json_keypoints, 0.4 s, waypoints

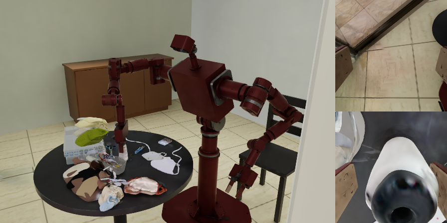R 569 -135 86, 0 0 -100, -70 -71 0, 58. L 267 406 -54, 68 0 -73, -25 -94 -23, 74. Base. Camera 1342 1175 850, -60 -72 -34, -77 64 0
{"right": {"points": [568.8, -135.2, 206.3, 596.5, -107.5, 86.3, 541.6, -163.1, 86.2]}, "left": {"points": [185.6, 406.9, 34.1, 255.8, 362.0, -64.3, 279.1, 450.6, -43.1]}, "base": [0.0, 0.0, 0.000]}

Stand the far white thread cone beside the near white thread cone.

{"right": {"points": [561.6, -143.3, 203.1, 588.8, -116.3, 83.1, 535.1, -170.8, 83.1]}, "left": {"points": [185.4, 407.0, 34.1, 255.7, 362.2, -64.2, 278.9, 450.8, -43.0]}}
